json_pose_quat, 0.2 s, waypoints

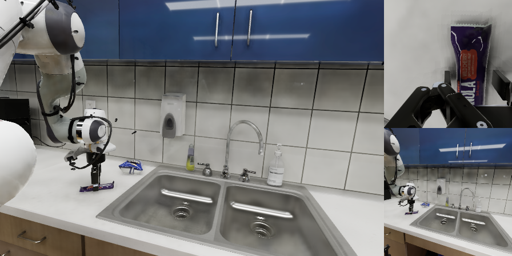R 561 250 16, 0 0 -100, 81 59 0, 57. Camera -95 -349 433, 95 25 -16, 26 -96 5
{"arm": {"position": [0.561, 0.250, 0.016], "rotation": [0.002, -0.454, -0.891, -0.001], "gripper": 0.057}}

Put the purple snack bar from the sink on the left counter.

{"arm": {"position": [0.560, 0.249, 0.021], "rotation": [0.002, -0.454, -0.891, 0.000], "gripper": 0.060}}
